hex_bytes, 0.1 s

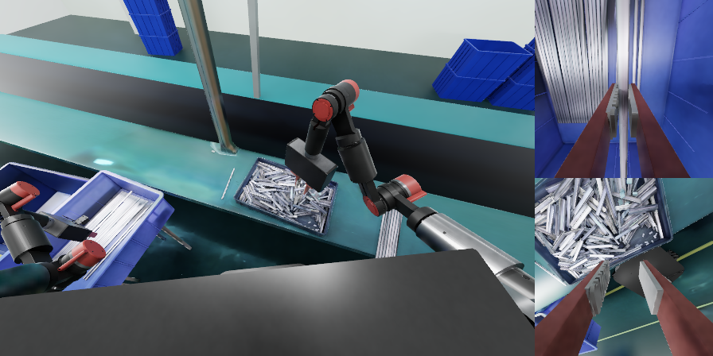R 114 511 326, 0 100 0, 65 0 -76, 30. L -710 728 240, 5 99 11, 93 0 -36, 8. Base. Head -6 54. Camera 743, 0 81 58, 100 0 0

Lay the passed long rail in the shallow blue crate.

80080080080080080093A7D380A9578017FF80AFFF800800800800800
